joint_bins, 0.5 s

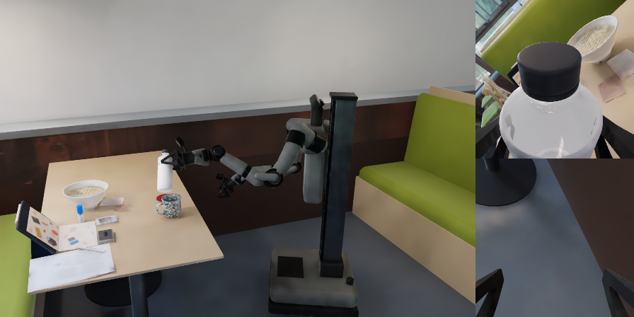R joints 7 15 -1 -97 -1 40 -1, 578 -275 -202, 72 -12 -69, 4 -98 22, 89. L joints -28 25 4 -99 -15 43 -12, 731 379 233, 95 28 -17, 11 -77 -63, 65. Torso joints 438. Base. Camera 207 2114 910, 10 -93 -34, -99 -11 0

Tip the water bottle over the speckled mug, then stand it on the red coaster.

128 128 128 128 128 128 128 254 125 81 146 140 154 134 136 70 128 128 128 128
